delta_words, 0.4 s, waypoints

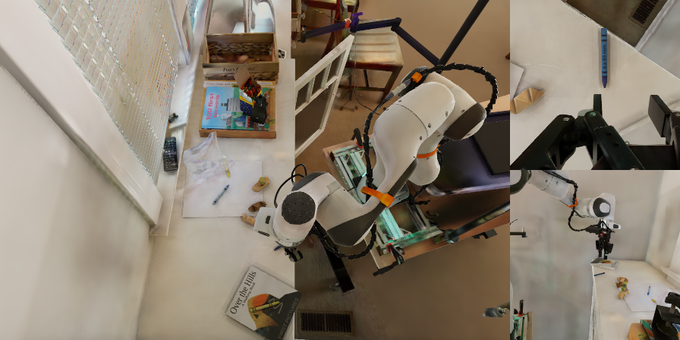R 83 975 250, 0 100 3, 46 3 -89, 49. Camera 1080, 0 89 46, 100 0 0

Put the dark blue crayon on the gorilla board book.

R right 13 down 30 away 28 tipnear 2 ccw 1 close 1
